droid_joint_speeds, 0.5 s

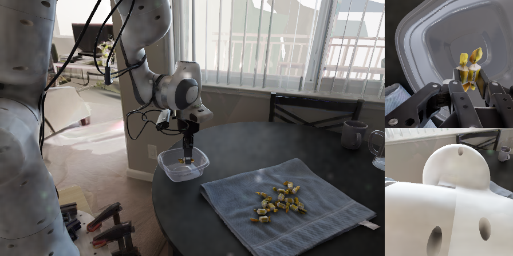R joints -10 18 26 -136 -17 153 66, 481 154 59, 0 -1 -100, 58 82 -1, 27. Camera 48 -503 531, 52 75 -41, 83 -56 2

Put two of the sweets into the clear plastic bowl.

[0.05, 0.04, -0.05, 0.01, -0.01, 0.04, 0.01, 1.00]
